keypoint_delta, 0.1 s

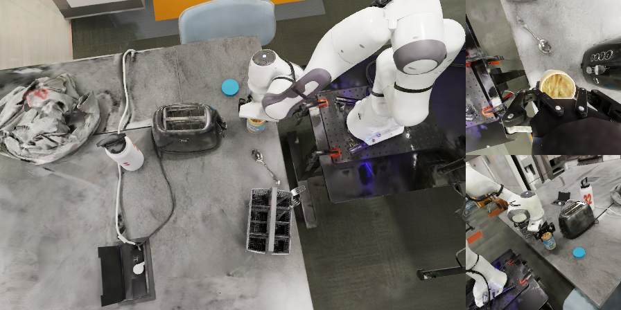R 91 1313 500, -1 98 -19, -99 2 15, 75. Camera 1423, 0 97 26, 100 0 0

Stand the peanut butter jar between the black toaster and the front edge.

R520499479457501503536498491
